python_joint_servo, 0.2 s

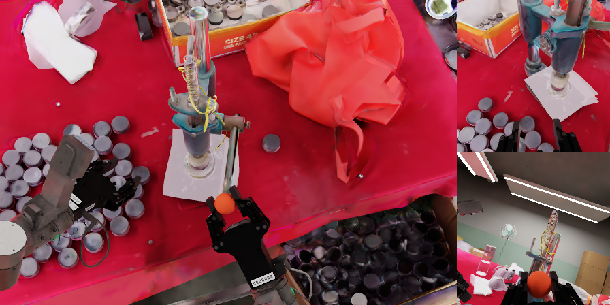R joints 22 18 -88 -86 -15 -13 -63, 348 117 233, 74 50 44, 37 -86 36, 30. L joints 32 57 -9 -111 -41 17 -22, 420 295 130, 70 -49 -52, -57 -82 0, 45. Camera 40 87 1072, 42 3 -91, 8 -100 0
right.servo_j([0.380, 0.308, -1.533, -1.506, -0.262, -0.221, -1.098])
right.gripper.move(0.030)
left.servo_j([0.550, 0.996, -0.155, -1.936, -0.715, 0.291, -0.388])
left.gripper.move(0.045)

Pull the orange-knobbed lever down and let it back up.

right.servo_j([0.364, 0.298, -1.524, -1.465, -0.287, -0.243, -1.094])
right.gripper.move(0.000)
left.gripper.move(0.046)
